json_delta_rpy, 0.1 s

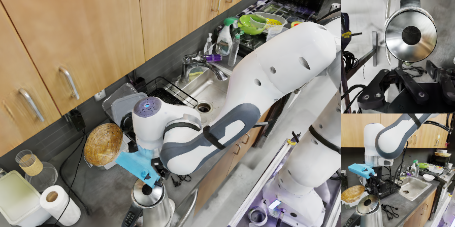R 379 290 273, -2 0 -100, 100 6 -2, 55. Camera 86 558 1052, 42 -50 -76, -76 -64 0

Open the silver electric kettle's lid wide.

{"arm": {"position": {"x": -0.4, "y": 0.7, "z": -1.8}, "grip": 0.57}}
